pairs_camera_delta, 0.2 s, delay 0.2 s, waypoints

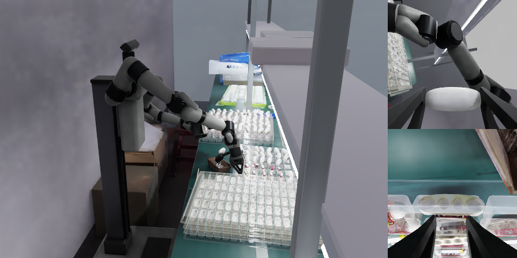R 236 213 1842, 27 92 28, 18 -34 92, 32. L 57 -5 1918, 41 -2 -91, -19 -98 -7, 58. Camera 859, 0 -94 -34

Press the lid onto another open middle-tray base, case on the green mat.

R: position x=+1 y=-39 z=-15 rotation rx=-0.3 ry=+0.1 rz=-0.7 grip=-6 | L: position x=+3 y=-8 z=-10 rotation rx=+6.9 ry=+7.6 rz=-14.4 grip=-5
